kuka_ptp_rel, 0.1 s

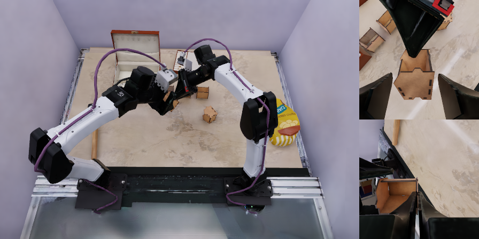R joints 27 113 100 -50 -49 15, 320 14 190, -9 81 -58, 38 -51 -77, 2. L joints -39 77 66 -28 10 6, 283 47 215, 50 -62 -61, -77 -64 3, 69. Camera -193 -7 960, 47 0 -88, 3 -100 2

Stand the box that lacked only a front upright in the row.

R: PTP_REL {A1 -0.03, A2 -0.01, A3 0.06, A4 -0.10, A5 0.03, A6 -0.10}
R: GRIP(0.0)
L: PTP_REL {A1 0.34, A2 -0.96, A3 0.33, A4 -2.13, A5 0.44, A6 0.43}
L: GRIP(69.7)
